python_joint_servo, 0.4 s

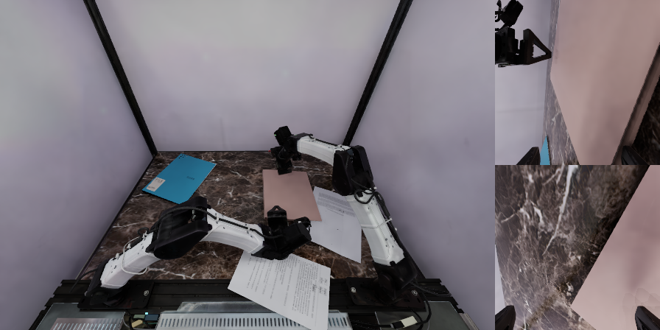R joints 29 143 127 -44 4 98, 547 -147 65, 46 16 -87, -84 -25 -49, 94. L joints -79 143 100 -4 -63 35, 255 -113 54, 93 -13 -35, -37 -15 -92, 61. Camera -165 3 675, 76 0 -65, 0 -100 -1
right.servo_j([0.499, 2.493, 2.211, -0.769, 0.062, 1.708])
right.gripper.move(0.094)
left.servo_j([-1.382, 2.491, 1.753, -0.070, -1.100, 0.612])
left.gripper.move(0.061)

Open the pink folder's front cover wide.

right.servo_j([0.512, 2.529, 2.181, -0.714, 0.092, 1.731])
right.gripper.move(0.095)
left.gripper.move(0.060)
